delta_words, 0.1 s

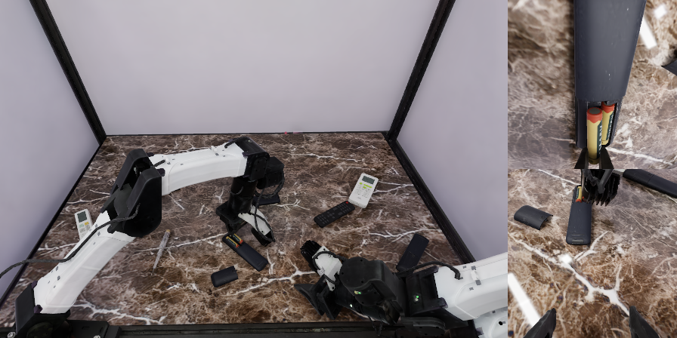R 115 607 297, -61 57 55, 66 0 75, 57. L -62 629 441, -22 97 -12, -59 -23 -77, 10. Camera 663, 0 68 74, 100 1 0

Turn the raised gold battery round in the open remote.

R right 0 tipaway 0 open 1 L left 1 up 23 near 2 tipaway 8 ccw 23 tipleft 1 close 2
